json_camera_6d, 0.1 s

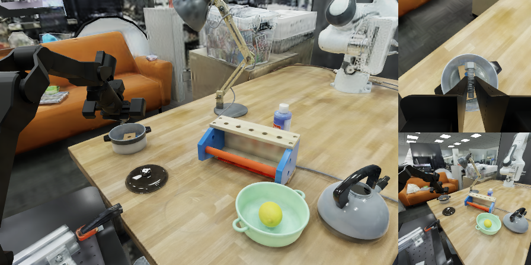R -252 -44 828, 7 40 91, 100 0 -8, 8. Camera 471, -5 -87 -49
{"arm": {"position": [-0.252, -0.044, 0.828], "rotation": [0.029, -0.917, 0.397, 0.997, -0.001, -0.076], "gripper": 0.008}}

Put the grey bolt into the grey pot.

{"arm": {"position": [-0.253, -0.042, 0.830], "rotation": [0.033, -0.917, 0.397, 0.997, 0.001, -0.080], "gripper": 0.003}}
